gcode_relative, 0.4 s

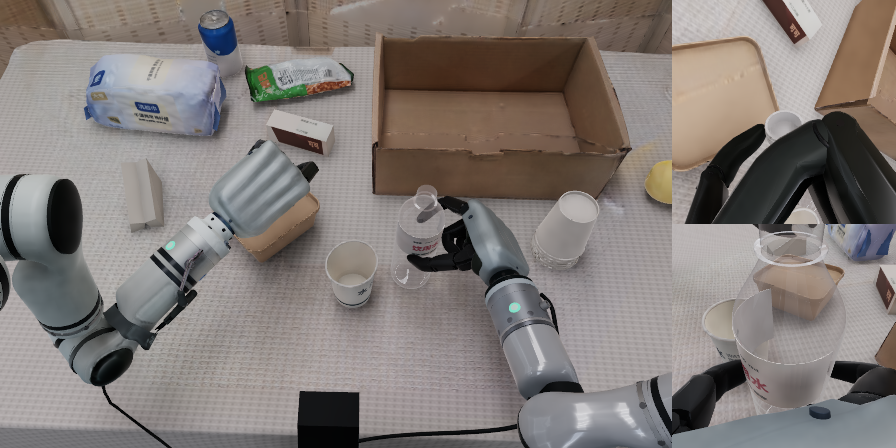R 378 -83 101, 22 91 -36, 97 -23 1, 55, tips -1 97 122, -13 140 143, -18 80 87, -32 84 75, -49 86 65. L 444 97 138, 57 -23 -79, 37 -78 50, 26, tips 16 95 117, 41 118 142, 31 82 79, 47 86 69, 60 82 58. Camera -11 -21 729, 55 6 -84, 6 -100 -4

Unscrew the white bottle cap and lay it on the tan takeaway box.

T1 G91 G1 X0.0 Y0.3 Z-0.1 A0.0 B0.0 C0.0 S9.4
T2 G91 G1 X-1.2 Y17.3 Z-18.7 A14.9 B-7.7 C-2.0 S0.0
